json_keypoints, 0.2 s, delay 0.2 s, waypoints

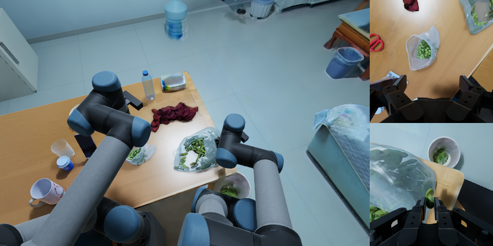R 293 -197 104, 0 0 -100, -84 -54 0, 14. L 328 226 299, -2 2 -100, -68 -73 0, 85. Camera -116 11 1027, 55 -3 -84, -6 -100 0
{"right": {"points": [292.2, -197.0, 224.4, 307.1, -187.7, 104.4, 278.2, -206.4, 104.3]}, "left": {"points": [330.3, 223.1, 418.5, 292.2, 187.2, 298.5, 363.8, 263.9, 298.7]}}

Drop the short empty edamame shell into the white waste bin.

{"right": {"points": [288.7, -347.1, 224.4, 304.6, -340.0, 104.4, 273.5, -354.2, 104.3]}}
